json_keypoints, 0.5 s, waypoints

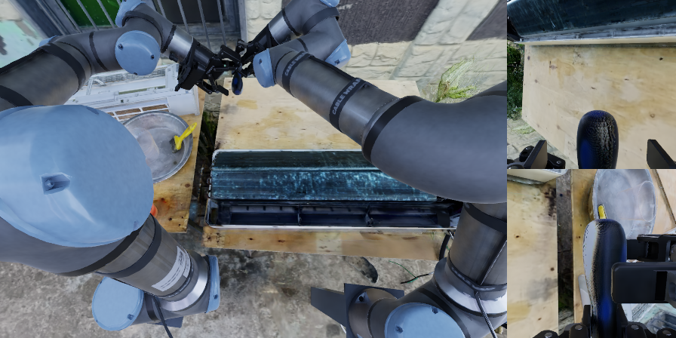R 639 138 234, -6 70 -71, -6 71 70, 24. L 586 132 236, 5 -71 -70, -15 69 -71, 87. Camera 77 3 761, 41 9 -91, 11 -99 -5
{"right": {"points": [646.2, 53.3, 319.4, 640.2, 121.8, 218.5, 637.7, 153.3, 249.9]}, "left": {"points": [579.7, 217.4, 320.6, 578.3, 169.5, 198.2, 594.1, 95.3, 274.1]}}

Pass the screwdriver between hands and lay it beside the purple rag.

{"right": {"points": [646.3, 53.3, 319.6, 639.6, 130.5, 227.4, 638.4, 144.6, 241.5]}, "left": {"points": [579.8, 217.5, 321.2, 581.5, 155.8, 213.0, 591.4, 109.3, 260.5]}}
